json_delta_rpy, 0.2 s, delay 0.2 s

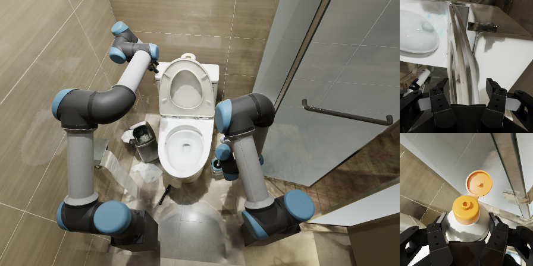R 479 -230 538, 64 -45 -62, -77 -39 -51, 57. L 828 230 820, 7 -47 -88, 100 4 6, 56. Camera -186 43 1641, 55 -4 -84, -6 -100 0

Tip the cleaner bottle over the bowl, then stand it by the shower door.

{"right": {"position": {"x": -2.9, "y": -3.6, "z": -11.6}, "rotation": {"roll": -0.6, "pitch": 1.4, "yaw": -0.6}, "grip": 0.21}}
